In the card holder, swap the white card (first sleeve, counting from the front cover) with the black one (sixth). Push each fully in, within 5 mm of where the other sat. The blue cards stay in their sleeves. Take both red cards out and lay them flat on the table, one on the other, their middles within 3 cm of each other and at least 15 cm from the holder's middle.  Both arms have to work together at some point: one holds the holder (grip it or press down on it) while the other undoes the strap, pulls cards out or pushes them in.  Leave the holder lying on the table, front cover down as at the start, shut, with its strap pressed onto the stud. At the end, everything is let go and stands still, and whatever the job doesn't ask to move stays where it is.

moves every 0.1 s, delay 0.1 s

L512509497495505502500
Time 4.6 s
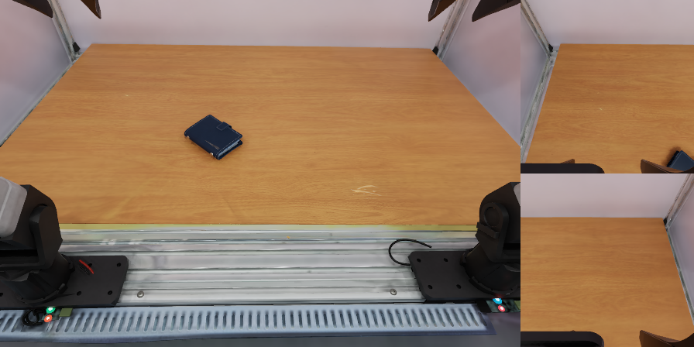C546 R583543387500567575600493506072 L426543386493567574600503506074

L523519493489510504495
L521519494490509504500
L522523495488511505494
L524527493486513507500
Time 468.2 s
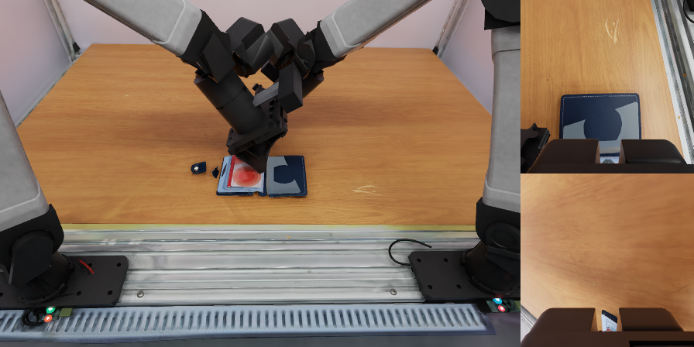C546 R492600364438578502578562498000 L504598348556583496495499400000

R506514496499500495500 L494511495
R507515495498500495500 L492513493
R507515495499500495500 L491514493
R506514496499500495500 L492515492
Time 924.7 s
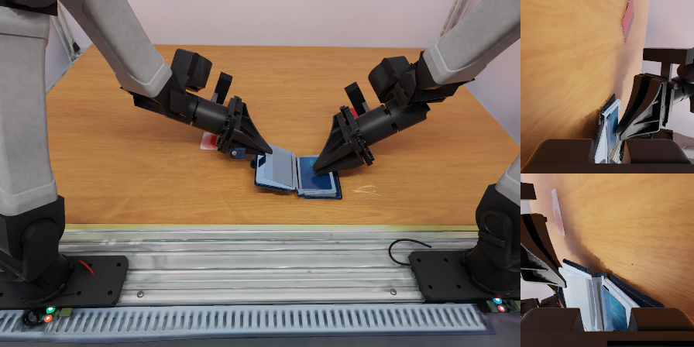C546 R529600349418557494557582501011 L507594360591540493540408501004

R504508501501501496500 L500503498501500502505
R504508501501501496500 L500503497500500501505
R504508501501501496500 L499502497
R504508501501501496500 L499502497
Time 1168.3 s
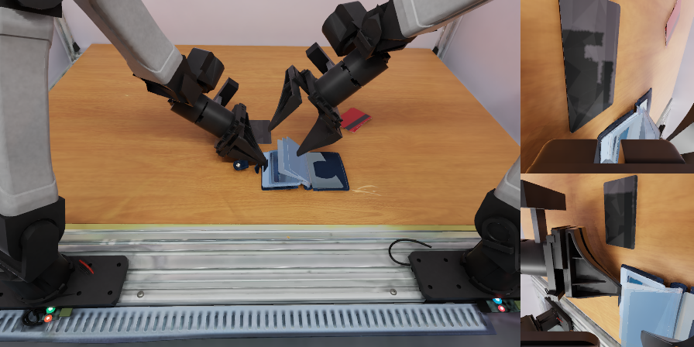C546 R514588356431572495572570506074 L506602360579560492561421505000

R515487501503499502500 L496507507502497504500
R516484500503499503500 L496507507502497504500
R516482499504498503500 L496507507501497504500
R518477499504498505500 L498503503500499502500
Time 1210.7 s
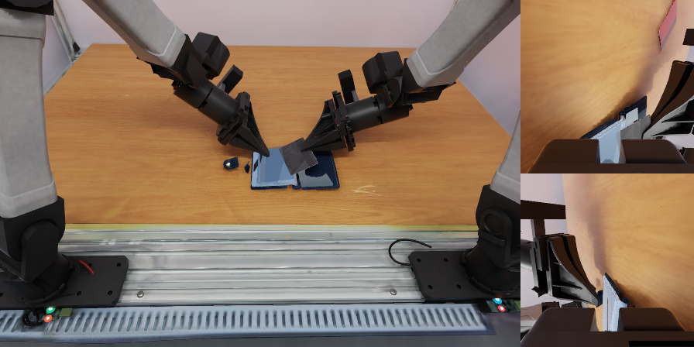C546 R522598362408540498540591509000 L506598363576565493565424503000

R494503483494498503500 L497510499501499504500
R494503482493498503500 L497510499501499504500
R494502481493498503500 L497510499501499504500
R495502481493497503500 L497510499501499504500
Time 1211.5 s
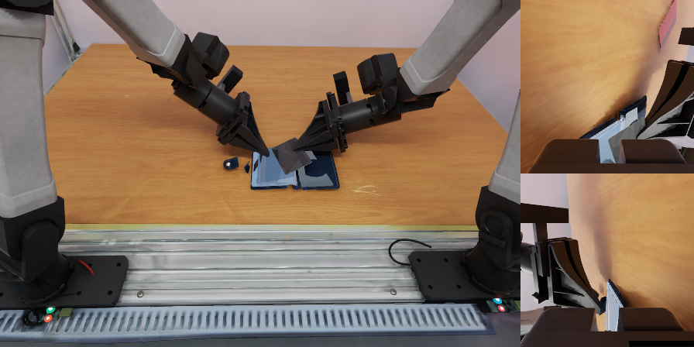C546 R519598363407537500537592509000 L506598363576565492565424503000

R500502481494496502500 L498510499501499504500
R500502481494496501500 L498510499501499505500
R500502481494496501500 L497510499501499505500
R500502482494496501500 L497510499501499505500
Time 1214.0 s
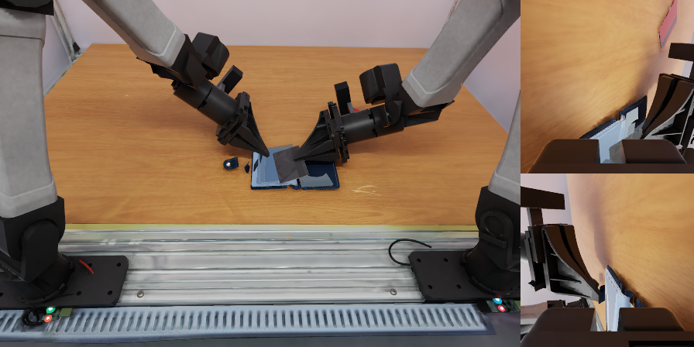C546 R519599357406535499535594505000 L506598362576565492565424504000

R501498506502507498500 L497503499502499504500
R501498507503508498500 L497503500502499504500
R501498508504508498500 L497503500502499504500
R501498508503508499500 L497503500502499504500
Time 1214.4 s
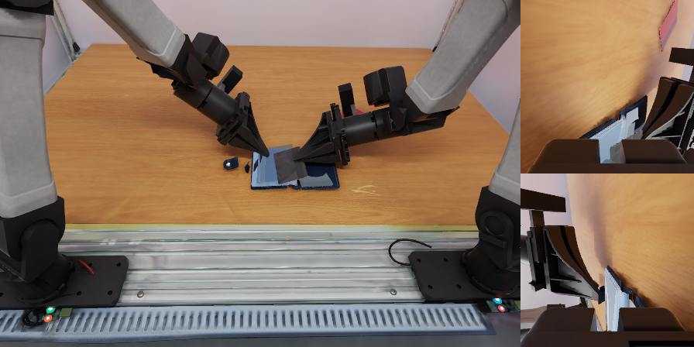C546 R519599356406535503535594505000 L506598362576565492565424504000

R501498509503508499500 L497503500502499504500
R501498509503507499500 L497503500502499504500
R501498510502506498500 L497503500502499504500
R501498510502505498500 L497503500502499504500
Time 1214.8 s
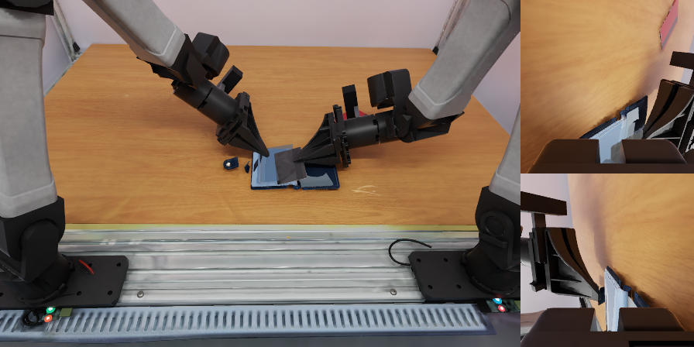C546 R519599356406535507535594504000 L506598362575565492566425504000

R501498510503504498500 L497503500502499503500
R501498510503504499500 L497503500502499503500
R501498510503504499500 L498503500502499503500
R501498508502503499500 L497503500502499503500
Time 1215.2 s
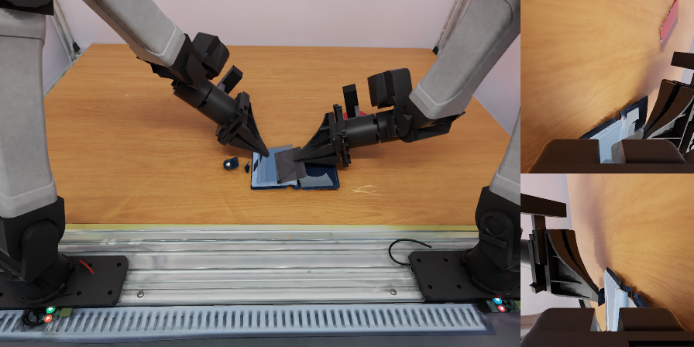C546 R519599356407535508536593504000 L506598362575565492566425504000

R501498507502502499500 L497503499502499503500
R500498505 L497503499502499503500
R500499503 L497503499502499504500
R499499502 L497503499502499504500
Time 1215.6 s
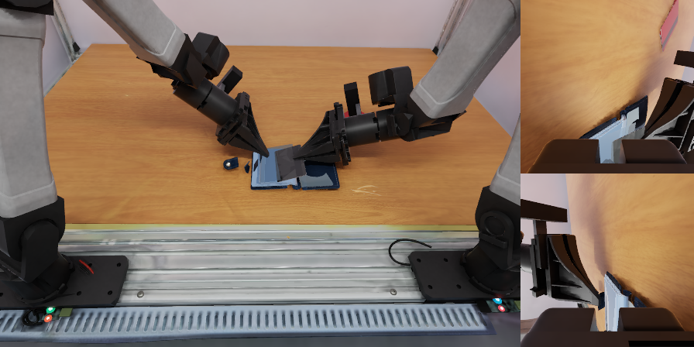C546 R519599357408536511537593504000 L506598362575565492566425504000

R499499501 L498503500502499503500
L498503500502499503500
R499499501 L497503500502499503500
R499499501 L497503499502499503500
R500499502 L498503500502499503500
R500499502 L497503499502499503500
L497503499502499504500
L497503499502499504500
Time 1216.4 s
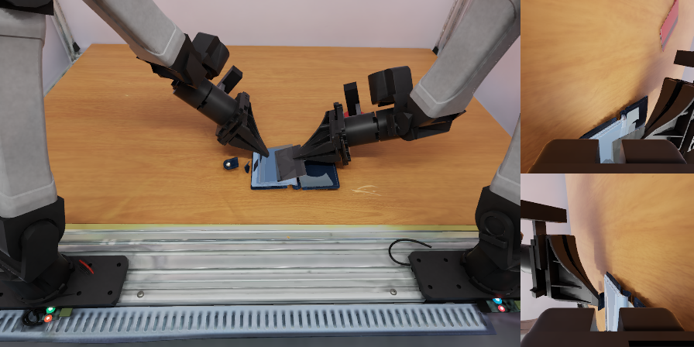C546 R519599357408537511537593504000 L506598362575565492566425504000

L498503500502499503500
L498503500502499503500
L497503500502499503500
R499499501501501501500 L497503500502499503500
R499499502 L498503500502499503500
R499499502501503500500 L498503500502499503500
R499500501499503500500 L497503500502499504500
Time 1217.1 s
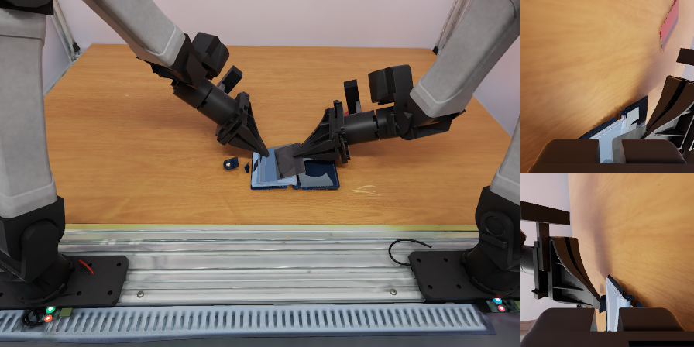C546 R519599359408536513537593506000 L506598362575565492566425504000

R500500500499503501500 L497503499502499504500
R500500500499504501500 L498503500503499503500
R500501498498503500500 L498503500503499503500
R501503493496502500500 L498504499502499504500
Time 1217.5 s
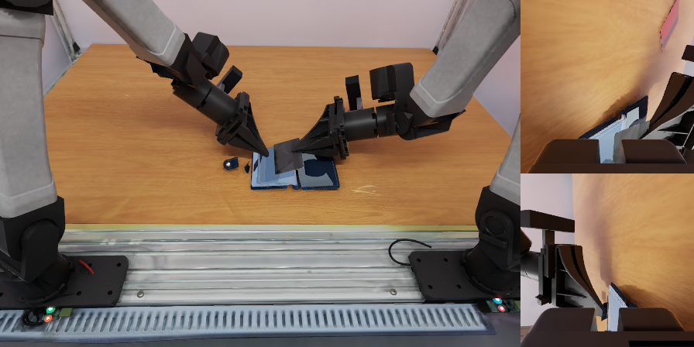C546 R518598361408535517537593508000 L506598362575565492566425504000

R501503492496501500500 L497504499502499504500
R501503491496500500500 L497504499502499504500
R501503491496500500500 L498504500502499503500
R501503491497499500500 L498504500503499503500
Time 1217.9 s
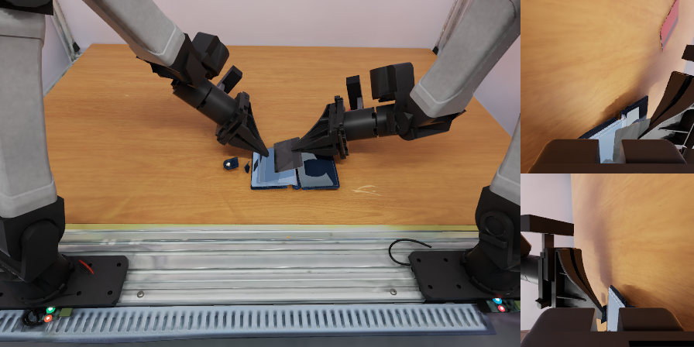C546 R518598362408536518538592507000 L506598362575565492566425504000

R501502492 L498504499502499503500
R500501494 L497504499502499503500
R500500495 L497504499502499503500
R500500496 L497504499502499503500
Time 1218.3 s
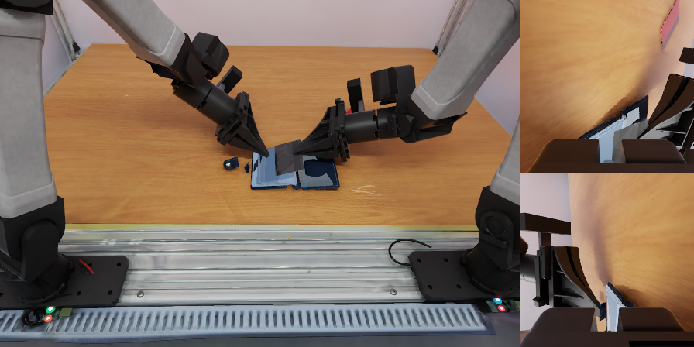C546 R519599361409536518538592505000 L506598362575566492566425504000

R500500496 L497504499502499503500
R500500497 L497504499502499503500
R500500497 L497504499502499503500
R499500498 L497504499502499503500
L497504499502499503500
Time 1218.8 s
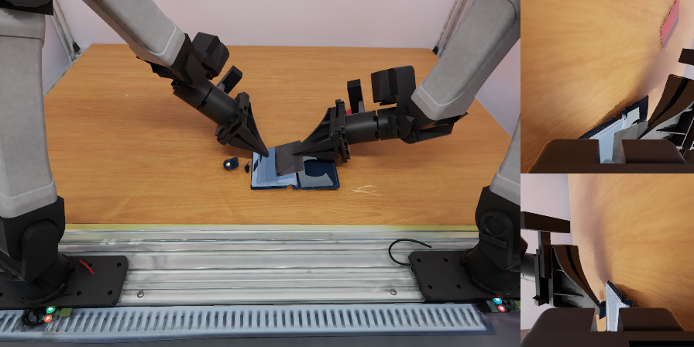C546 R519599360408536517538593505000 L506598362575566492566425504000

L497504499502499503500
L497503499502499503500
R499500498 L497504499502499503500
R499500498 L497504499502499503500
R499501498 L497504499502499503500
R499500500 L497504499502499503500
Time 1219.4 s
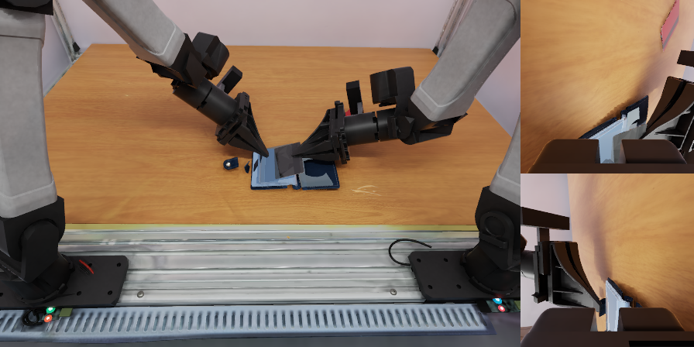C546 R518599359408536516537593505000 L506598362575566492566425504000

L498503499502499503500
L498504499502499503500
R500500502 L497503499502499503500
R500500502 L497503499502499503500
R500500502 L497504499502499503500
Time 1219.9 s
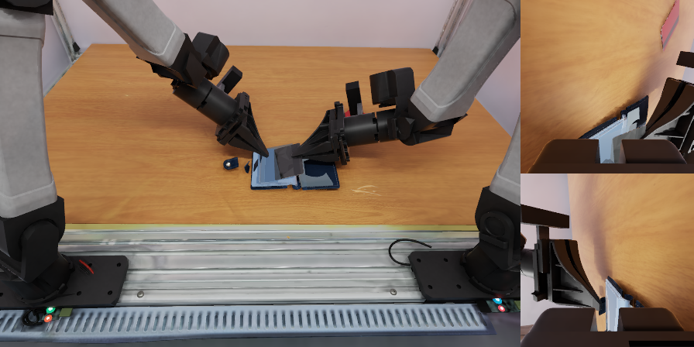C546 R518599358408536516537593505000 L506598362575566492566425504000

R500500502 L498504499502499503500
L497504499502499503500
L497504499502499503500
L498503499502499503500
L498503499502499503500
L498504499502499503500
L498503499502499503500
L498503499502499503500
L498503499502499503500
L498503499502499503500
R500500502 L497504499502499503500
R500500502 L498504499502499503500
R500500503 L498503499502499503500
R500500503 L497504499502499503500
R500500503 L498503499502499503500
R500500503 L497504499502499503500
R500500503 L498503499502499503500
R500500503 L498503499502499503500
R500500503 L497504499502499503500
R500500503 L497504499502499503500
R500500503 L498503499502499503500
R500500503 L498503499502499503500
R500500503 L498504499502499503500
R500500502 L497504499502499503500
L498503499502499503500
